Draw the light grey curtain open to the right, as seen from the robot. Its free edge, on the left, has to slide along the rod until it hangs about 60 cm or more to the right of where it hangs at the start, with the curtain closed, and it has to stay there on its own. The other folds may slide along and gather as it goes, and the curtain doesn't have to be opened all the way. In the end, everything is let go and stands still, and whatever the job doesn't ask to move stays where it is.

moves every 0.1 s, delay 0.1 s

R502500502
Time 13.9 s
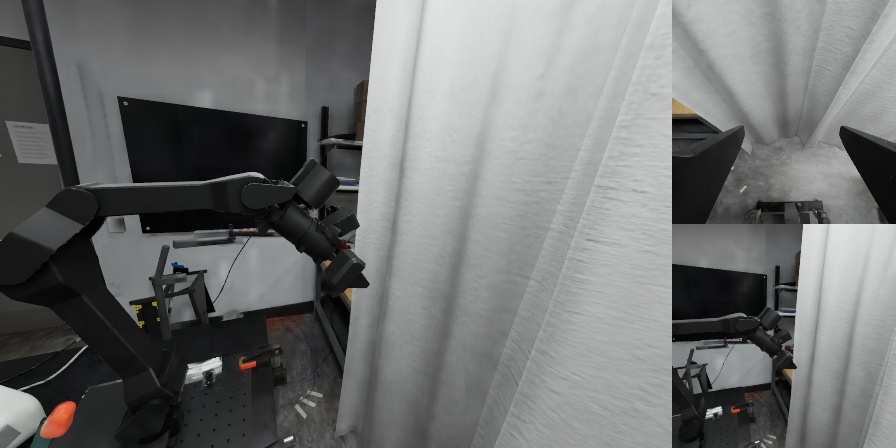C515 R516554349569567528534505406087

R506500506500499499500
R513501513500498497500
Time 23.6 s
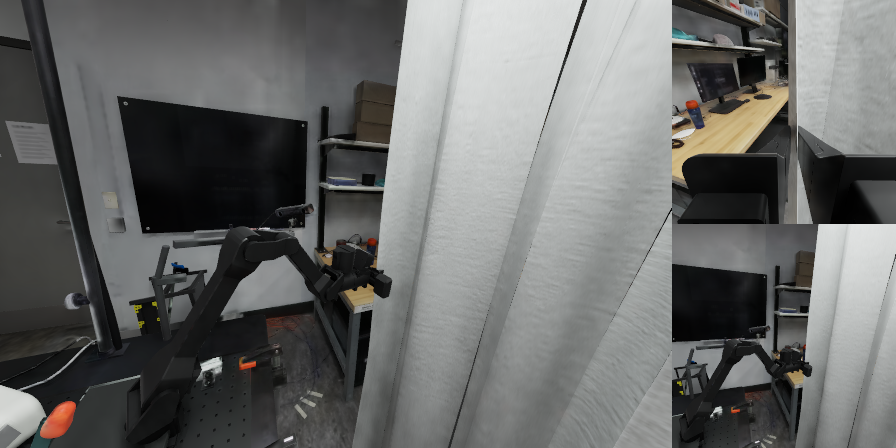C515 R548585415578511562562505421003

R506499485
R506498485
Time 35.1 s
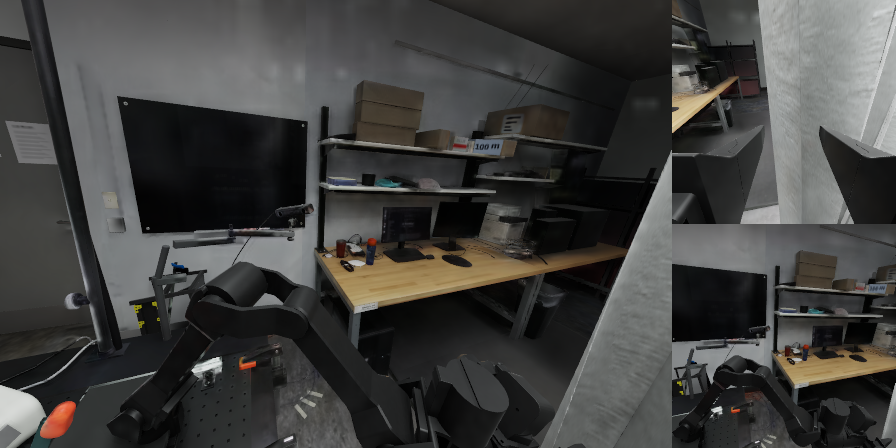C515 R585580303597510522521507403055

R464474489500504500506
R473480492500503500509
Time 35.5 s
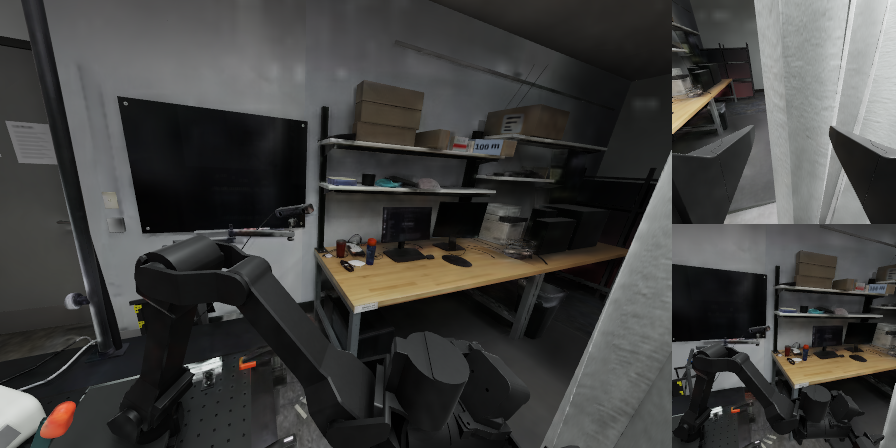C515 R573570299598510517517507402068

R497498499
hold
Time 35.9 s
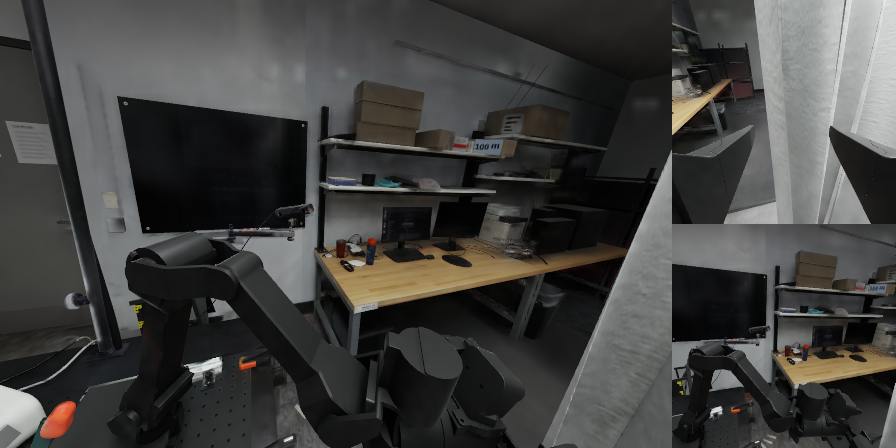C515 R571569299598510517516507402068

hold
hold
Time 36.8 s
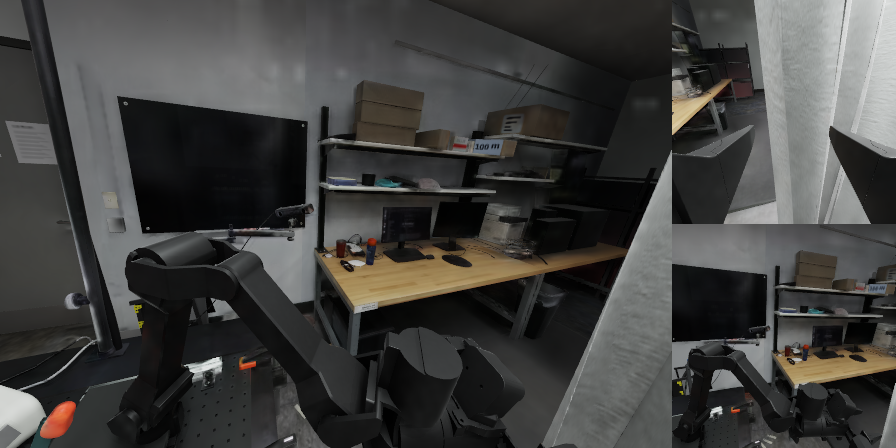C515 R571569299598510517516507402068

done
